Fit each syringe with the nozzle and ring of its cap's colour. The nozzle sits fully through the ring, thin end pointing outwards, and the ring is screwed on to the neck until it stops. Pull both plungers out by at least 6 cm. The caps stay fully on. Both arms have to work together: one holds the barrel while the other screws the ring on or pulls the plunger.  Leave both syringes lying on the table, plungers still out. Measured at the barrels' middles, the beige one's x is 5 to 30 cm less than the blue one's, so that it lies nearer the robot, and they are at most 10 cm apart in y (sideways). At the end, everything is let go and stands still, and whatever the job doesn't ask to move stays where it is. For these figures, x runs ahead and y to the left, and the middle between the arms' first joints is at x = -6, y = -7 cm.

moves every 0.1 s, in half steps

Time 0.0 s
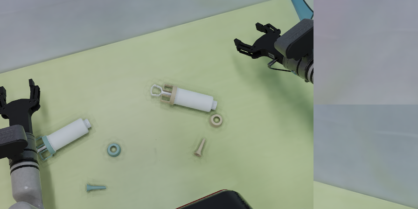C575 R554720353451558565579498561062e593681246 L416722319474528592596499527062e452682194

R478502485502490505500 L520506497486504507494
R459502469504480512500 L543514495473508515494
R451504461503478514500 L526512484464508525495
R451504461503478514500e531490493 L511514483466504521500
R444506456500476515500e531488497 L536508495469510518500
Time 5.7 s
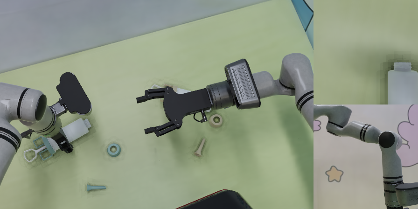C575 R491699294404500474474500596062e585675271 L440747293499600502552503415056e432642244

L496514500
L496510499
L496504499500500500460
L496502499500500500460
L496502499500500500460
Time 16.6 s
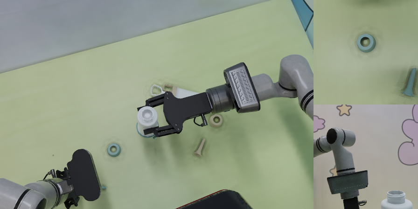C575 R491701292404501472472500596042e590673274 L450742262506599515530512405025e427668201

R502504518502506501490 L487504495482528508500
R499500513 L485500500487520506500
R500500511 L487500499488522504500
R501500513 L485502494486530503500
R501500513 L487500499490522503500
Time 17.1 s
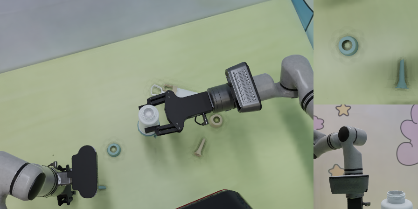C575 R492701293404500472472500596042e590673274 L448742262505600503507502400025e424663211

R499502513 L492500499497508503500
R499502513 L495502496
R499500513 L495502496
R498500510 L495502496
R499502508 L495502496
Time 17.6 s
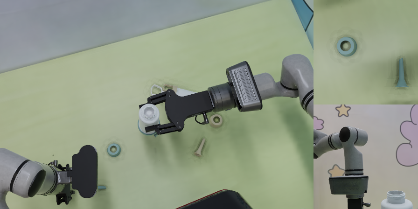C575 R492700293404500473473499596042e590672274 L447742262504600502505502400025e424662212

R499504508 L495502496
R500502506 L497500497
R499502504
hold
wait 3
L520510499
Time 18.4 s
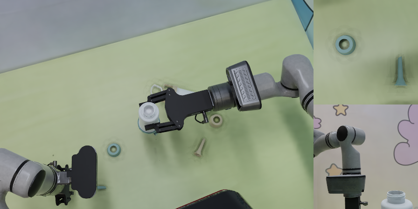C575 R492701294403501474474499597042e590673274 L447743261503600501505501400025e424663212

L539518500
L551520501
L545516505
L536512506
L532510506501504498500
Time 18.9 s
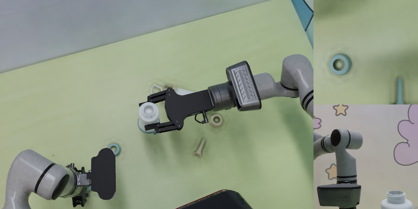C575 R492701294403500474474499597042e590673274 L456747261503600501505501400025e428666214

L526508506
L522506504
L517506505
L517506505
L511504504
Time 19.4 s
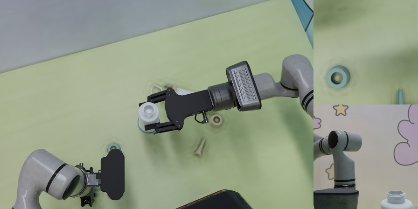C575 R492701294403500474474499597042e590673274 L460749261503600501504501400025e430668215

L509506504501502498493
L507508503500502500493
L507506503
L507508503
L505510504
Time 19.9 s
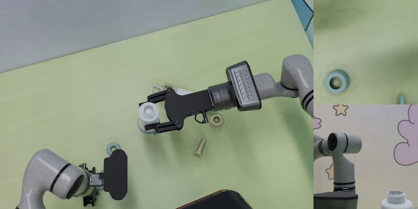C575 R492701294403500474474499597042e590673274 L461751261503600501503501400019e431668215

L504508501
L504504501
hold
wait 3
L501504503
L499506502
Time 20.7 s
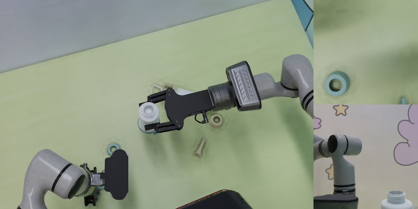C575 R492701294403500474474499597042e590673274 L461752261503600501503501400019e432669215

L500506500
L503508499
L503510499
L500508500
L500508500
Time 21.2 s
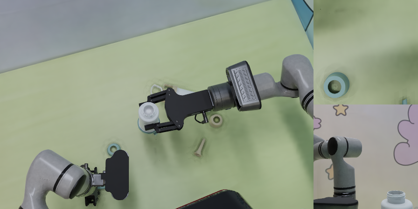C575 R492701294403500474474499597042e590673274 L461753261503600501502501400018e432669215

L500500500
hold
L500498500
L500496500
hold
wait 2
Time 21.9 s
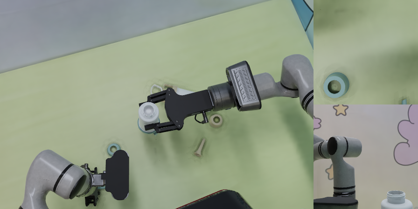C575 R492701294403500474474499597042e590673274 L461753261503600501502501400018e432669215

L500498500500500500482
L500500500500500500482
L500502500500500500491
L500504500500500500494
L500504500500500500494
L500504500500500500494
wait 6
L500470500502500494494
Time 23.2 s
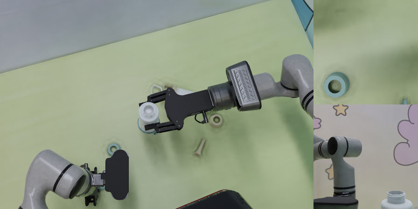C575 R492701294403500474474499597042e590673274 L462752262504600501503501400007e431668215

L500436500503498488494
L502416507504496478494
L509412514506494468494
L518416524508494464494
L525420529508494464494
